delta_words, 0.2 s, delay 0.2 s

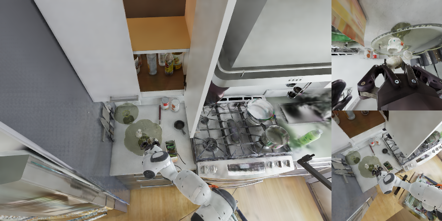R -111 1220 527, -5 54 84, -100 0 -6, 48. Camera 1407, 0 84 54, 100 0 0

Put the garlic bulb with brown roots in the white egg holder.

R down 18 near 1 cw 2 close 40
